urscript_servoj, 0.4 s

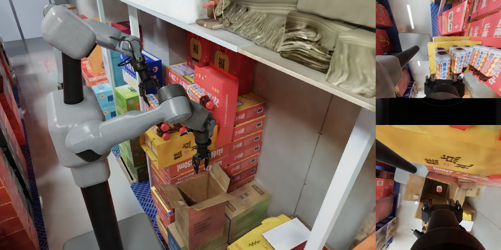R joints 59 64 -116 92 50 -20 -50, 492 -160 477, 0 0 -100, 96 29 0, 62. L joints 65 61 -51 -121 88 -20 -47, 359 96 765, 17 -35 -92, 98 8 15, 65. Camera -7 -1054 1428, 36 75 -55, 90 -43 0
servoj([1.0248, 1.1203, -2.0332, 1.6060, 0.8666, -0.3559, -0.8685]) # right
rq_move(78) # right
servoj([1.1259, 1.0594, -0.8820, -2.1034, 1.5411, -0.3566, -0.8223]) # left
rq_move(68) # left

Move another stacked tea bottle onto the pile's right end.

servoj([1.1593, 1.0548, -0.8727, -2.1240, 1.5500, -0.3393, -0.7786]) # left
rq_move(76) # left
